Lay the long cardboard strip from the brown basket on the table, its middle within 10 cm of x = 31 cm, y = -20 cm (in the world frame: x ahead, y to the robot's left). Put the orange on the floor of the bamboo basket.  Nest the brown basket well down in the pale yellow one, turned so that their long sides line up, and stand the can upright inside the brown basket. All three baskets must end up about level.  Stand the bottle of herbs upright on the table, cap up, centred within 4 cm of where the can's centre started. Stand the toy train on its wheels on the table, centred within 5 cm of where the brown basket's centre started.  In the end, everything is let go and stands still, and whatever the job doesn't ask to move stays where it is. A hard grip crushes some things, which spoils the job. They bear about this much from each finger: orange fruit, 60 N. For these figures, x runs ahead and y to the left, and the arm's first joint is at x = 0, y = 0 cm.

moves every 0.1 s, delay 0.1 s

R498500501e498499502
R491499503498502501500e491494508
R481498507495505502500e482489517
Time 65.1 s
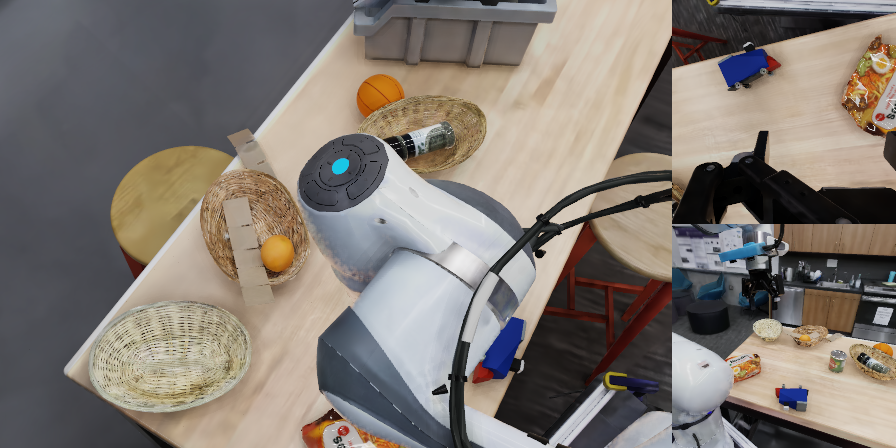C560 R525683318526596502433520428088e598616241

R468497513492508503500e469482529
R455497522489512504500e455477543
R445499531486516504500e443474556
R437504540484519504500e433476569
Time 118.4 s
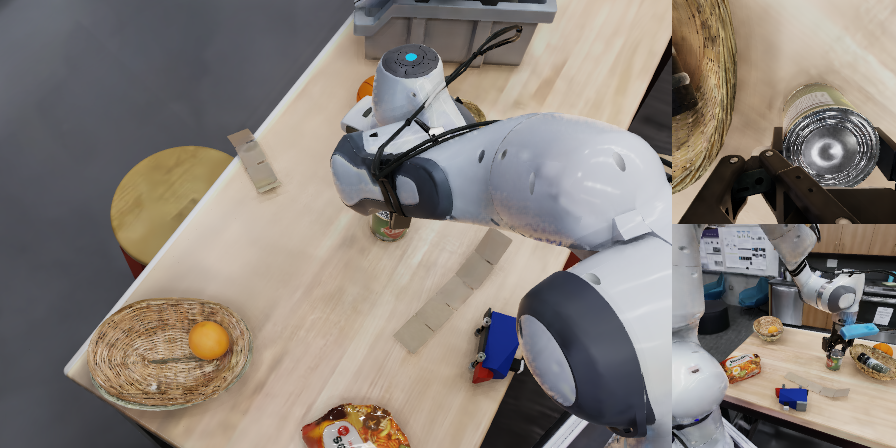C560 R524738393500600500511500401068e560613297

R500466501
R501449501
R501436501
R503429500
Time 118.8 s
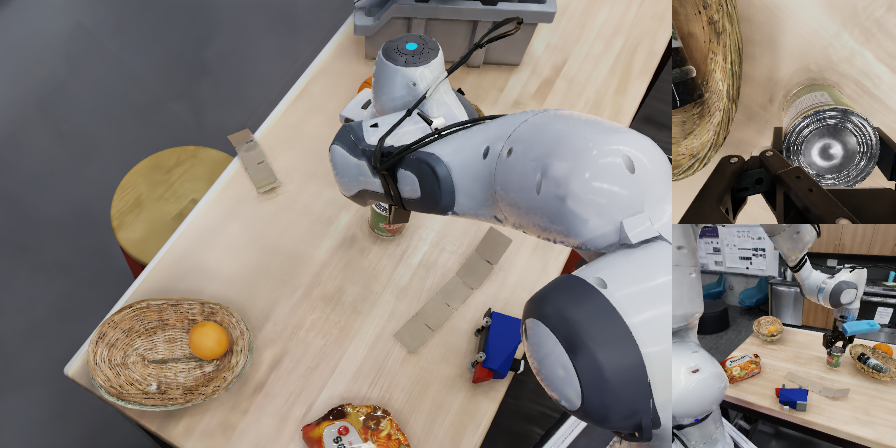C560 R523733393499600499511499401068e561612295

R505429499
R507448498
R509467499501500497490
R510483500501500496490
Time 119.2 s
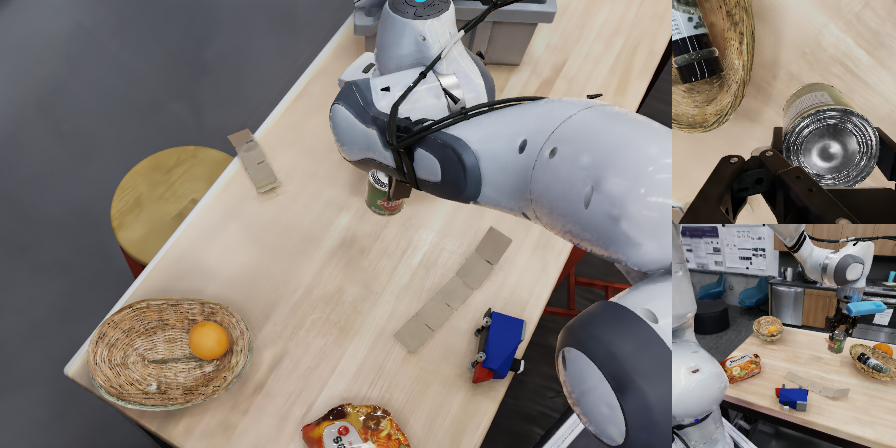C560 R522717393496600499512500401068e565610290

R510491500501501496490
R509493501501501496490
R509493501501501496490
R508493501500501497490
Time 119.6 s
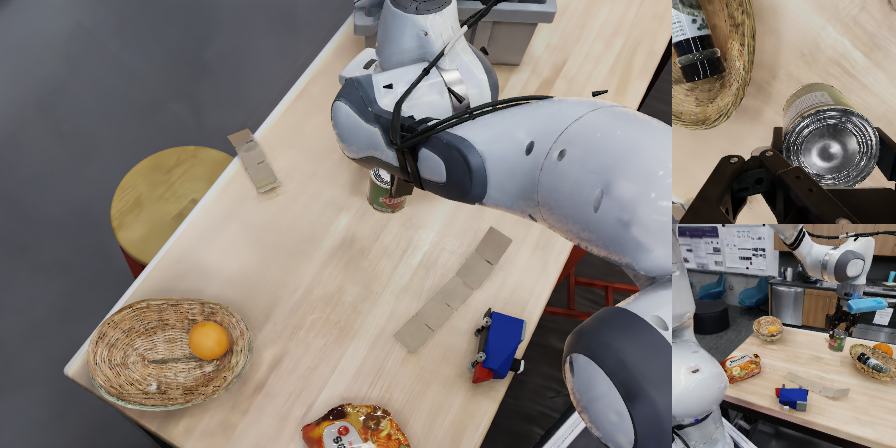C560 R523715393497600500513500401068e566610288

R505493500
R502493500
R500495500
R499498500
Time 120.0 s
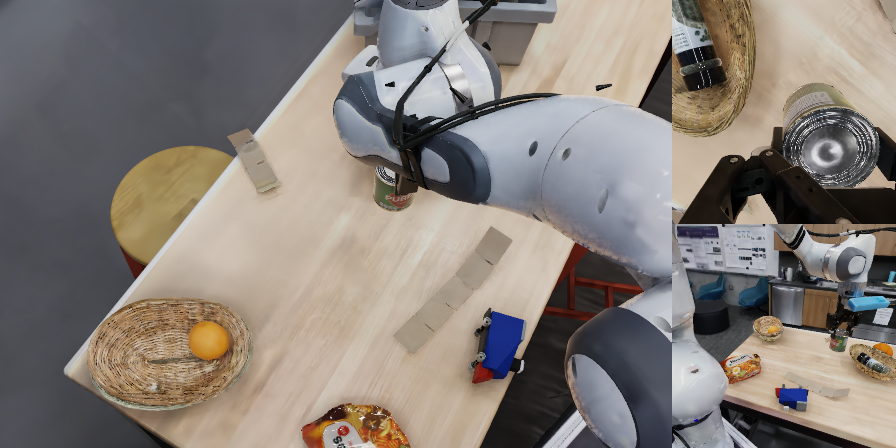C560 R524714393500600500512500401068e567609288

hold
hold
hold
hold
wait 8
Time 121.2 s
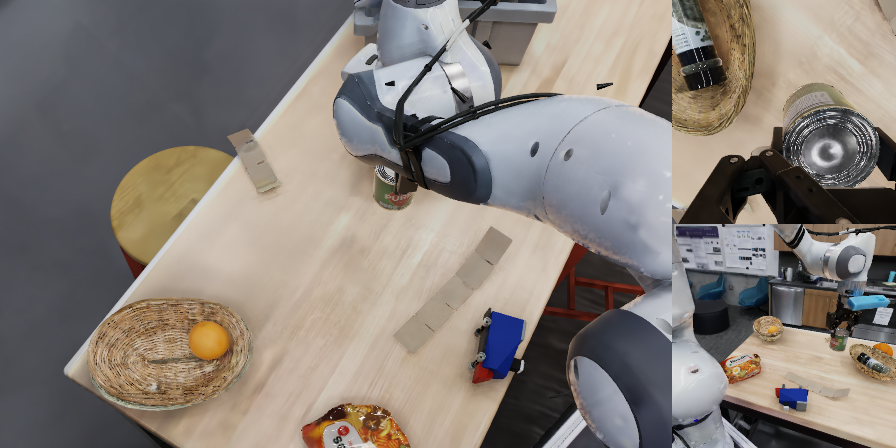C560 R524713393500600500511500401068e567609288

hold
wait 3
R488499493
R477499485
R466498477
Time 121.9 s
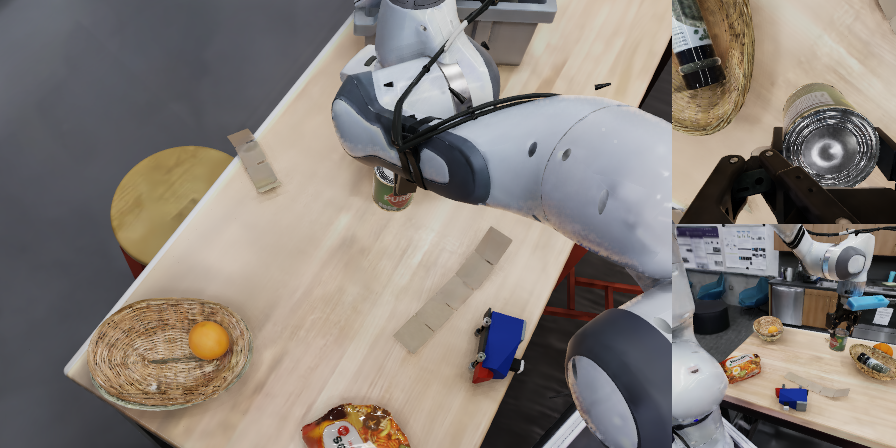C560 R523713392500600499512499401068e566609288

R461498472
R461498469
R463497468
R465497467
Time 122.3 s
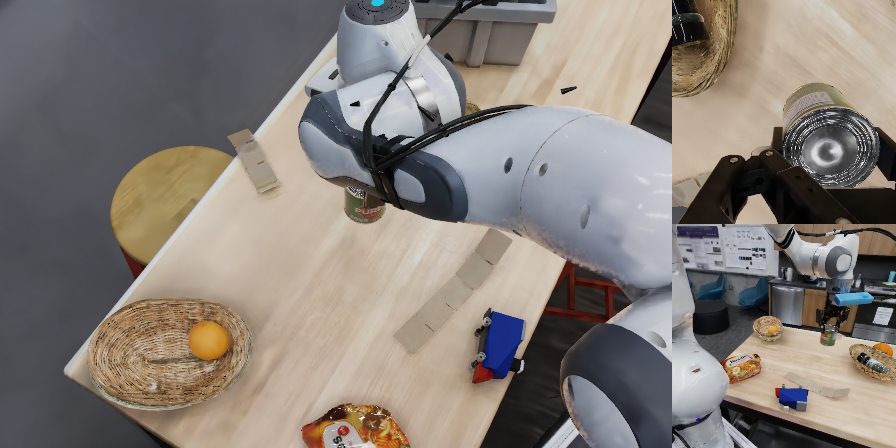C560 R511714387500600499512499401068e565609287

R466496466
R466496466
R467496466
R467496466
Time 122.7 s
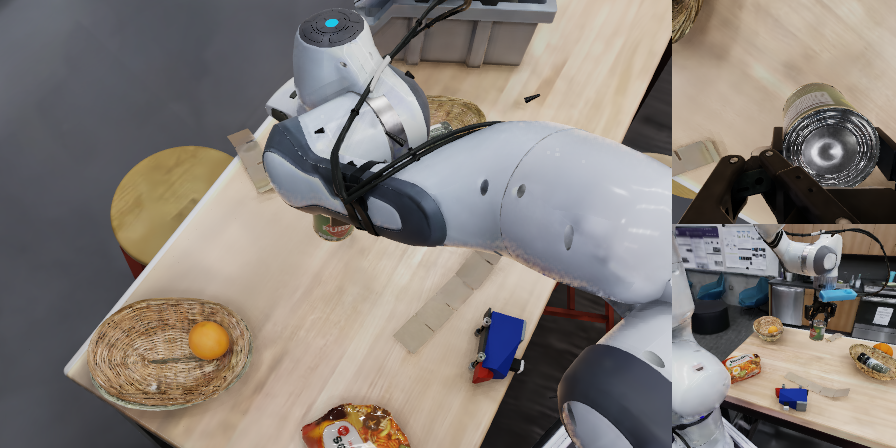C560 R499713379500600499512499401068e563609286

R467496466
R467496466
R466496467
R466495468
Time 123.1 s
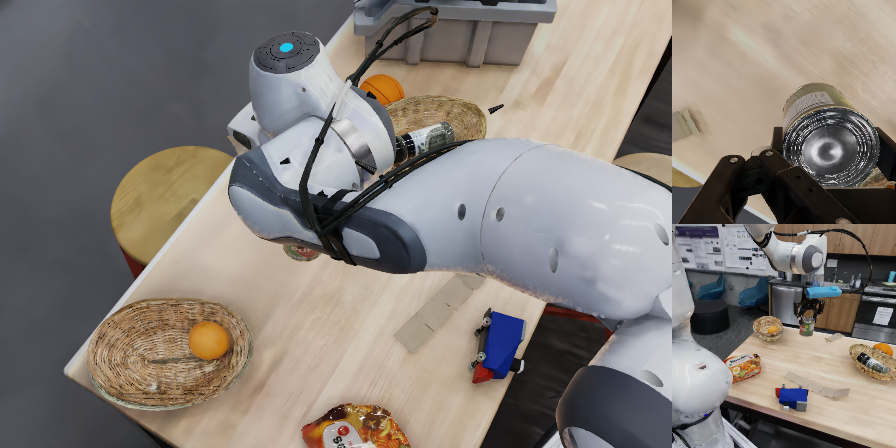C560 R488713370500600499512499401068e562609284

R465495470
R464494471
R463495473
R461496473
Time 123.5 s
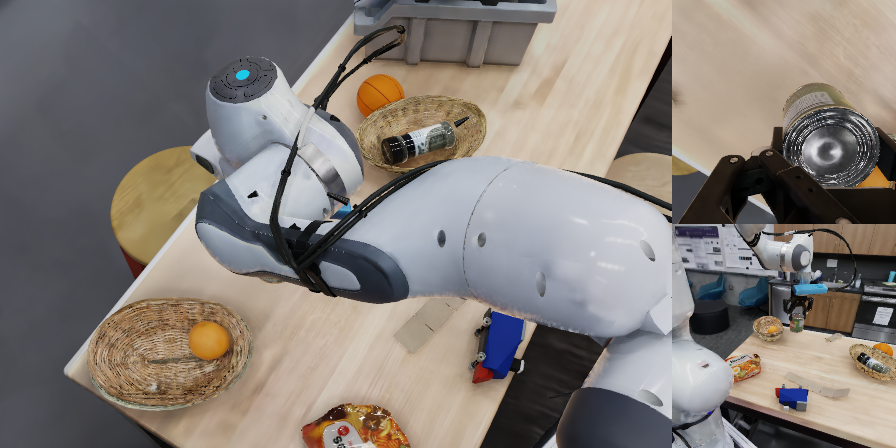C560 R478713361500600500512500401068e560609283

R460497474
R460498474
R460499475
R460499475
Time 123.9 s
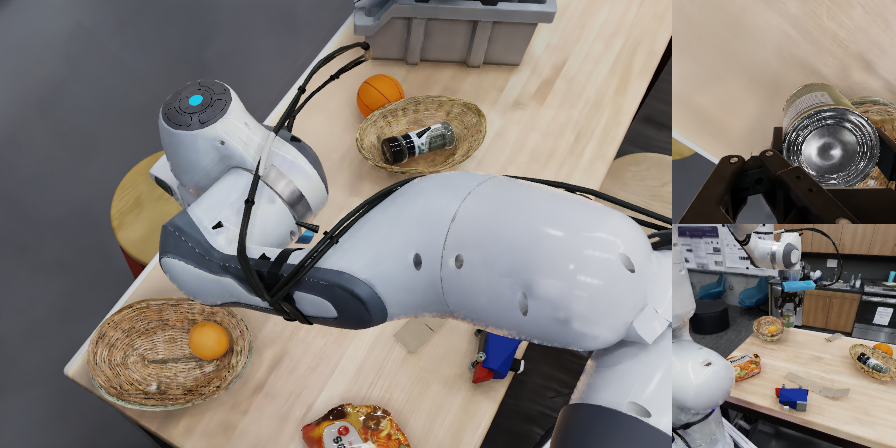C560 R466712353499600500512500401068e557610283

R460499475
R460499475
R460499475
R460499476
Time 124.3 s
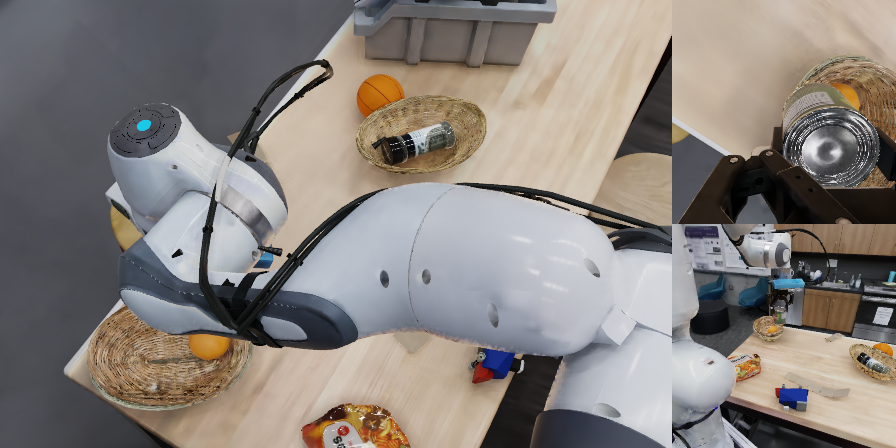C560 R455711345498600500512500401068e553611284

R460499476
R460502477
R460505477
R466517482
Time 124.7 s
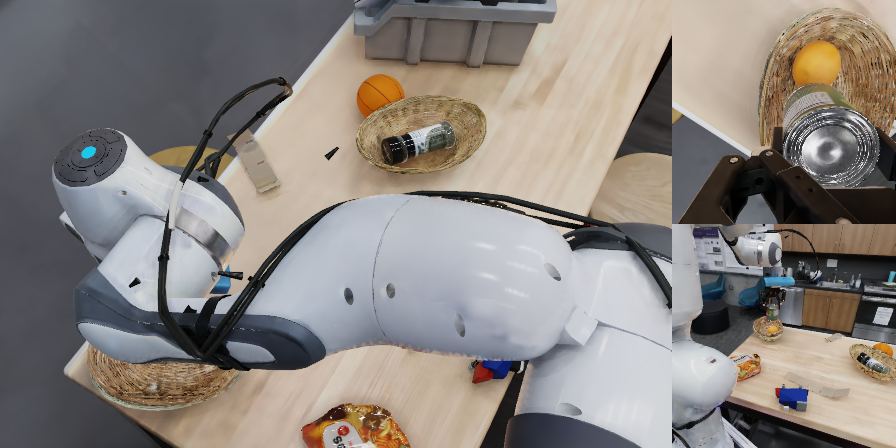C560 R443711337498600499512499401068e548613286

R472527486
R482535493
R488536498
R492533501
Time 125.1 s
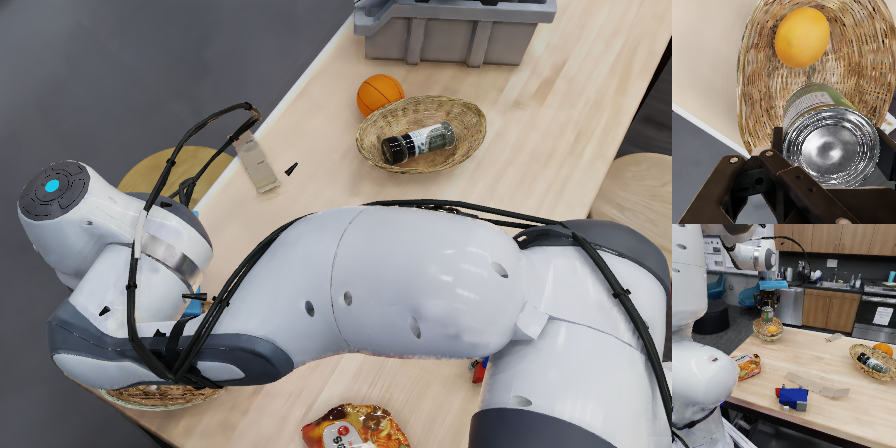C560 R437718332500600498512498401068e542616288

R494522502
R496517501
R498514500
R498513500
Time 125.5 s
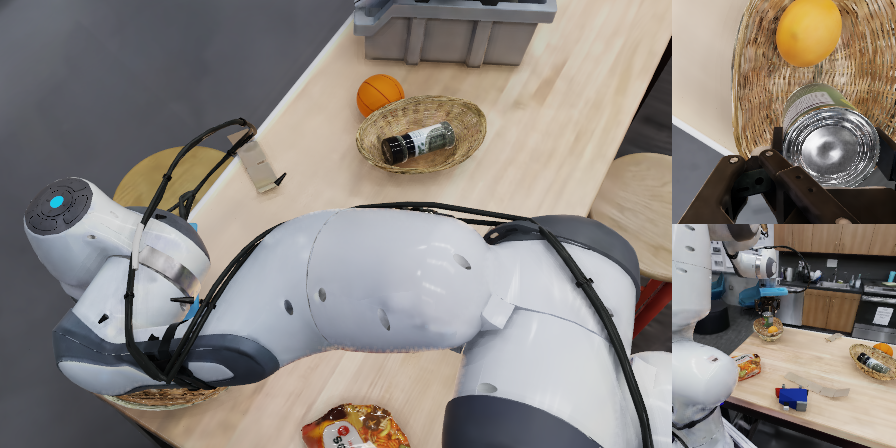C560 R435726332500600498512498401068e538618290

R499513499
R500513499
R500513499
R501513499
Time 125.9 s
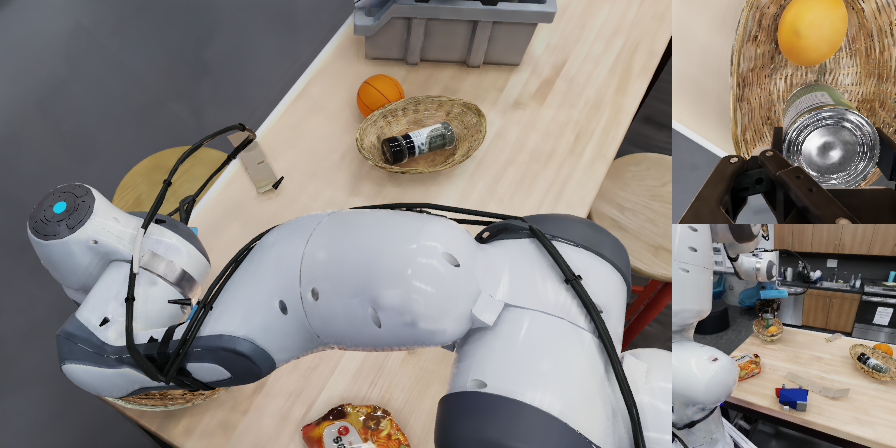C560 R435729333500600498512498401068e537619291

R501512499
R501509499
R501506499
R501504499
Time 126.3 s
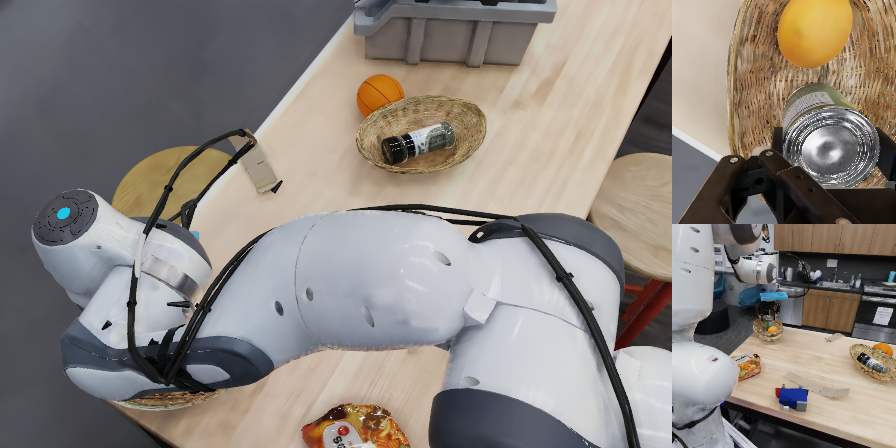C560 R435731333500600498512498401068e536620292

R501503499
R501502498
R502502498
R503501499
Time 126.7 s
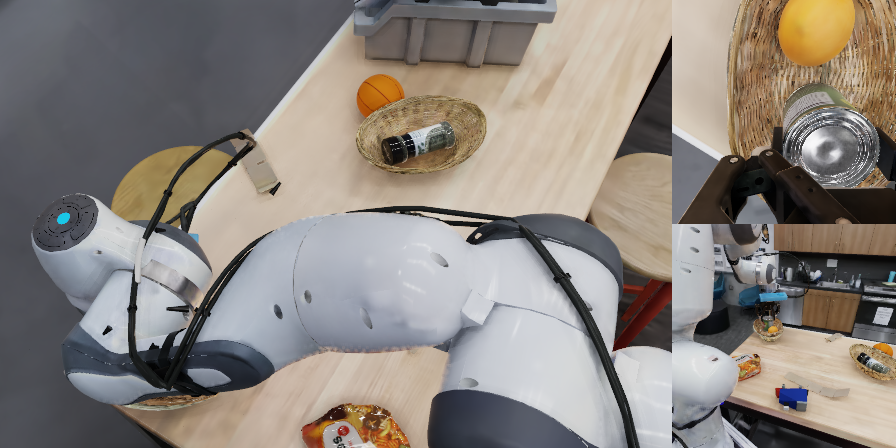C560 R434732333500600499512499401068e536620292

R503501499
R503501499
R503501499
R503501499
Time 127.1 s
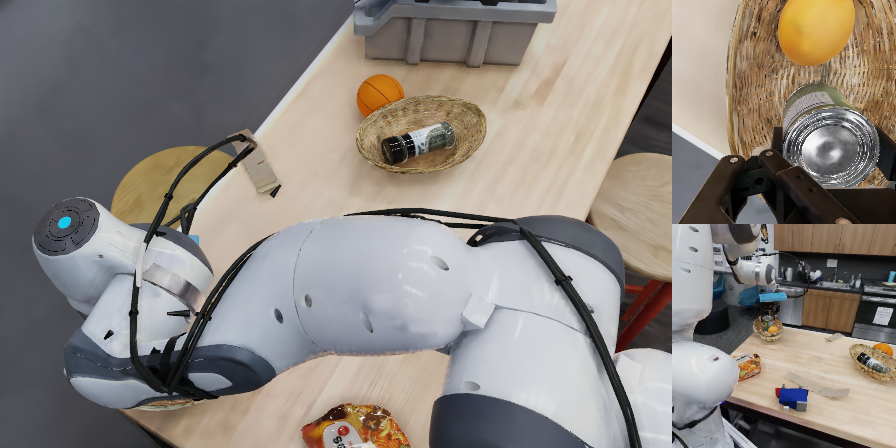C560 R434732332499600500512500401068e536620291

R503501499
R502501499
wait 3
R501500500500500499520
R501500500500500499520
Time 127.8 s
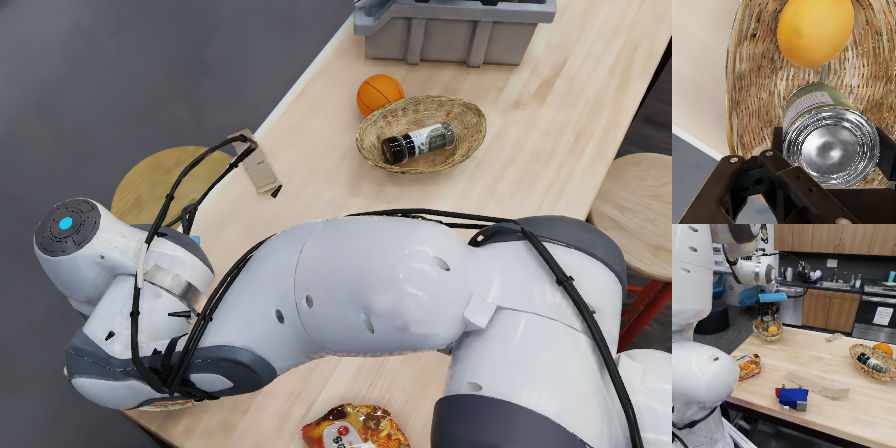C560 R435732332499600500512500401068e537619291

R501500500500500499520
R500499500500500500512
R499498501
R498497501
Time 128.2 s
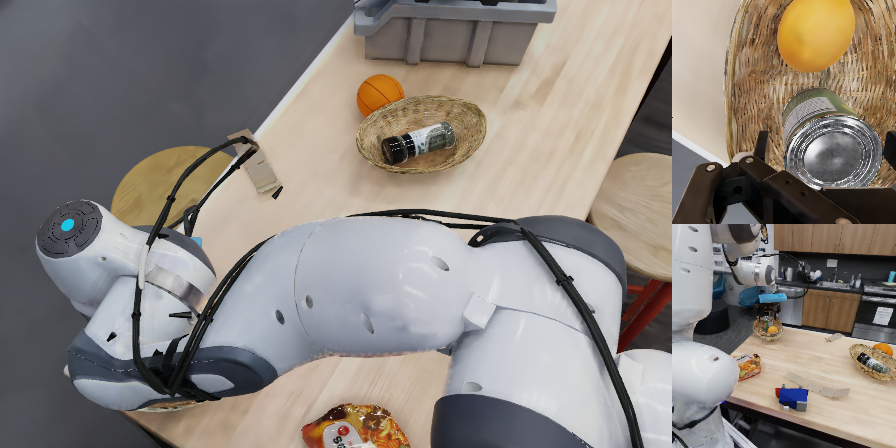C560 R435733332500600500512500401088e537619291

R498497501
R498497501
R498498501
hold
hold
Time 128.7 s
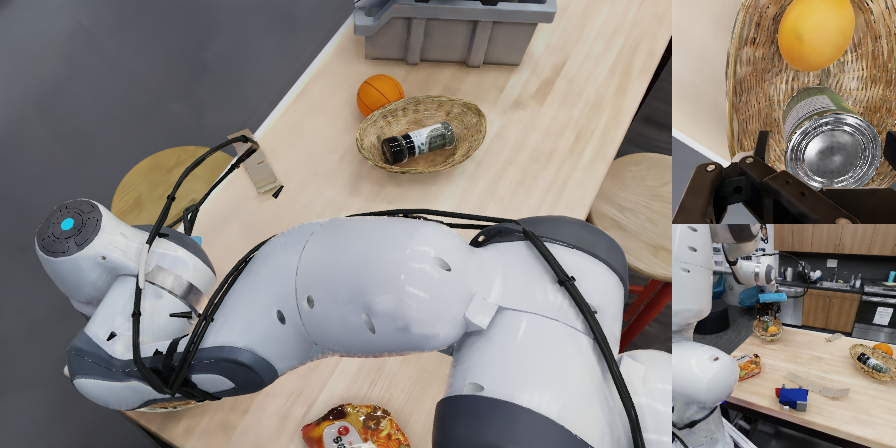C560 R435732332499600500512500401088e537619291

hold
R499491500
R499483500
R501461500
R502442500
R513448499500508498500
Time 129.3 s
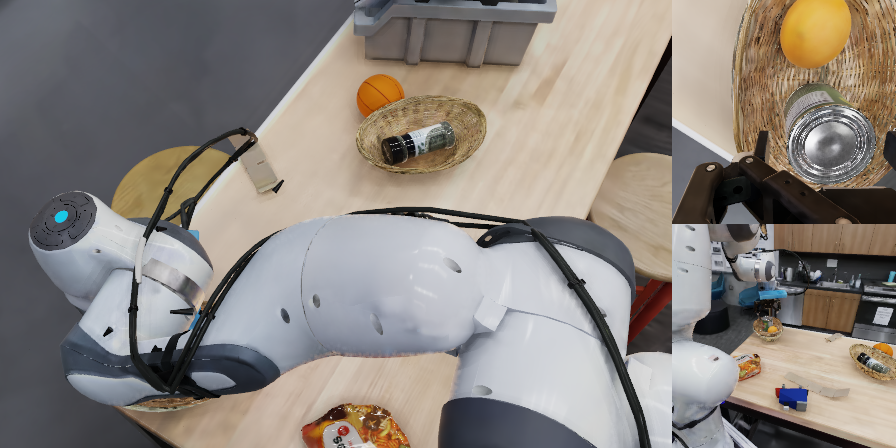C560 R435727333500600500511500401088e539618290

R523462498499515496500
R532483497499522495500
R537498498498525494500
R541505498498526493500
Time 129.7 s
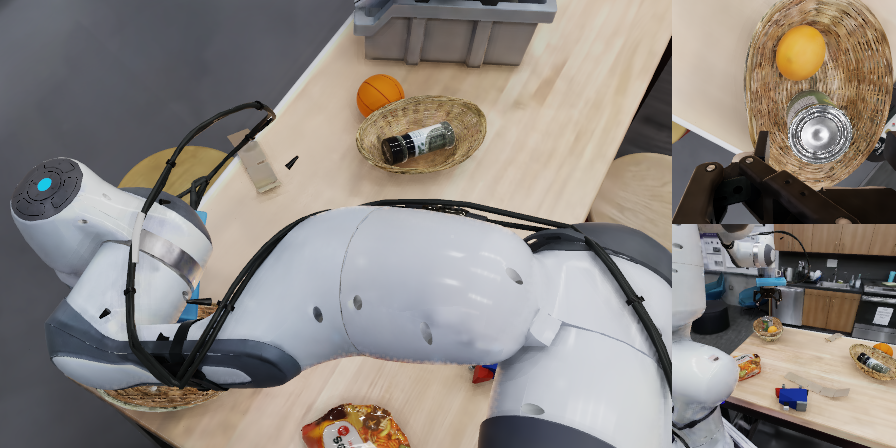C560 R441714333504600501497501400088e544615286

R543507497497526493500
R544504496497526494500
R544502495496527495500
R544501493495527495500
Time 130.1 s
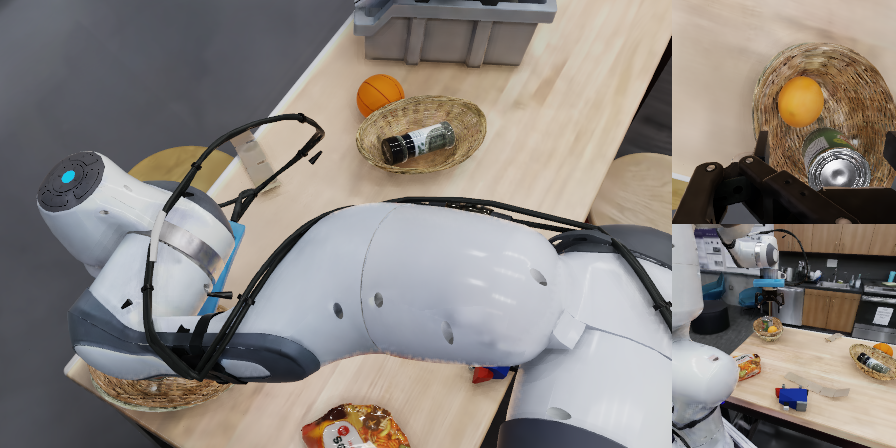C560 R452715334512599499471502404088e547613285

R544501493495527495500
R544501493495527496500
R543502492494527496500
R543502492494528496500
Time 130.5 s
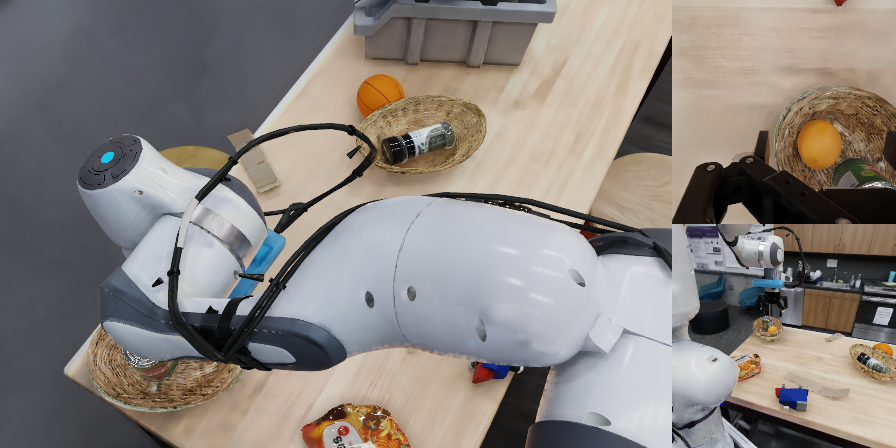C560 R465715334517598492446502416088e552611283

R543502492494528497500
R542502492493528497500
R542501492493528498500
R541501492493527498500
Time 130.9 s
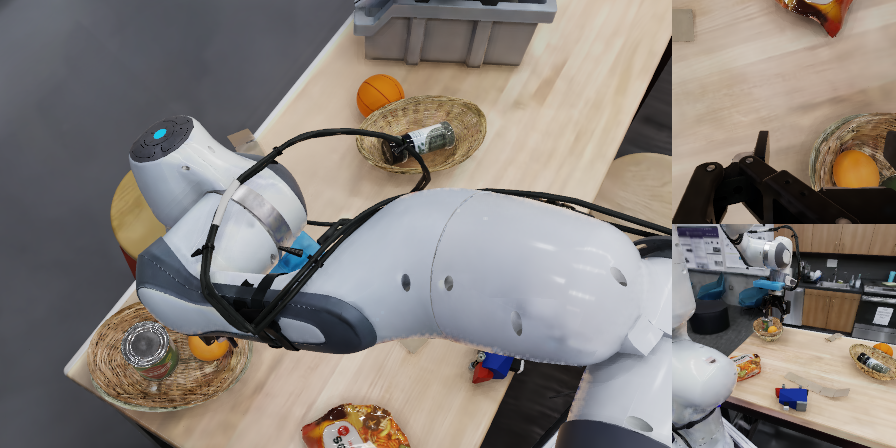C560 R477715334519597482425502433088e558610281

R541501492493527498500
R540501491492528499500
R540500491492528499500
R540500491492528500500
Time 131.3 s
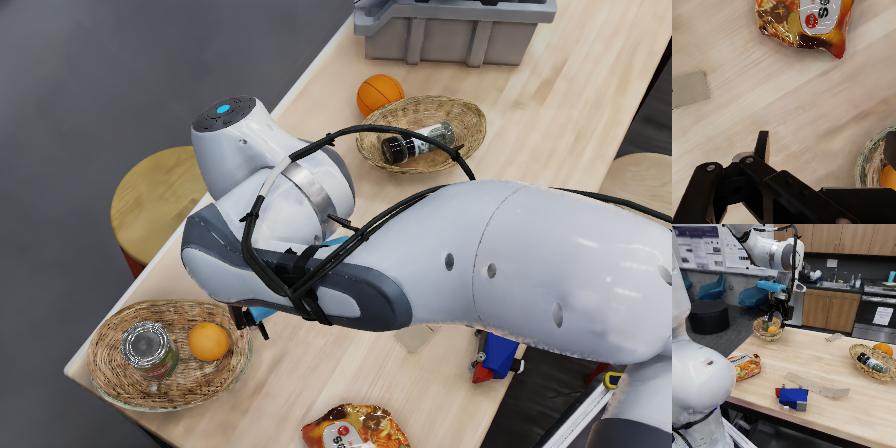C560 R489715334516595472410502456088e563608279

R539500491492528500500
R539500491492528501500
R538500491492528501500
R538500492492528502500
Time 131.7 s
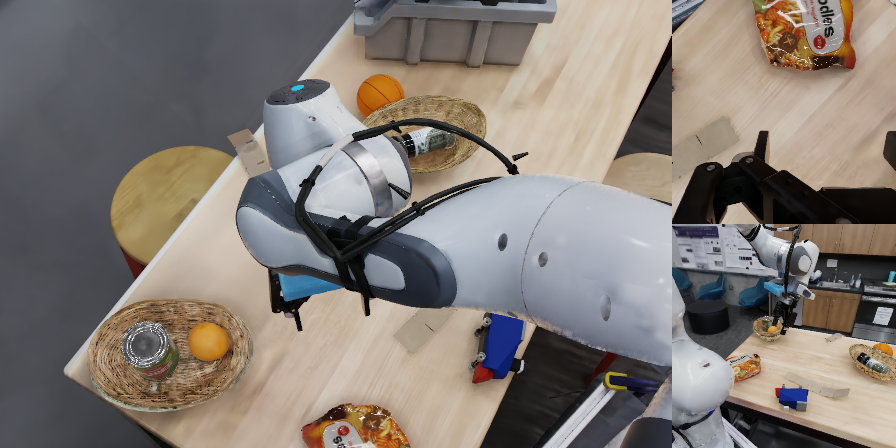C560 R502715334509592462402502481088e569607276

R537499492492528502500
R537499492492528503500
R536499492492529503500
R535499492493529504500
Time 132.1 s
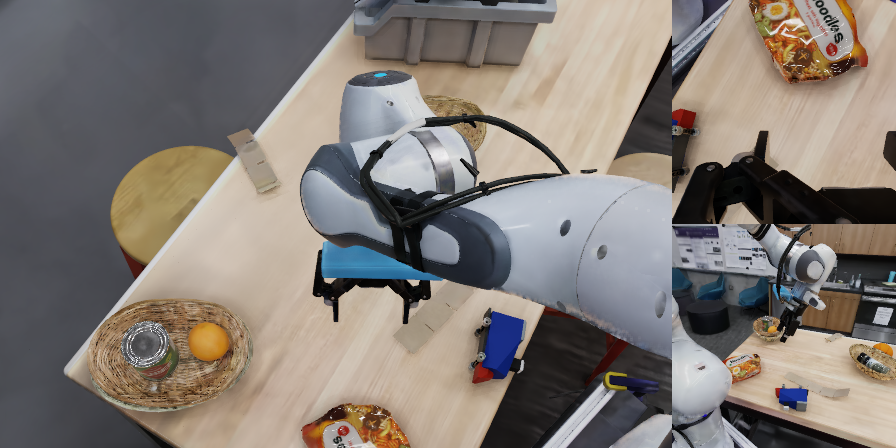C560 R514715333498589454400502508088e575607272

R535499493493529504500
R534500493493529505500
R534501493493529505500
R533503493494529506500
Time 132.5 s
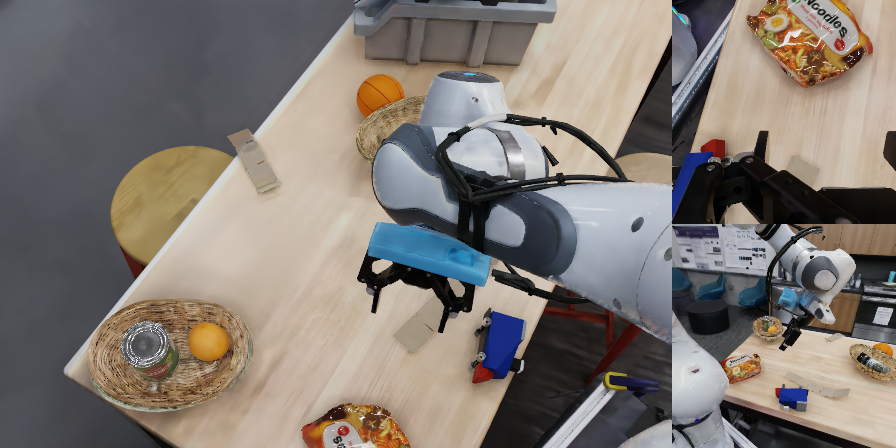C560 R526715333483585450406502535088e581607267

R533504494494529506500
R533505495494529506500
R533506497495529506500
R532508498496529507500
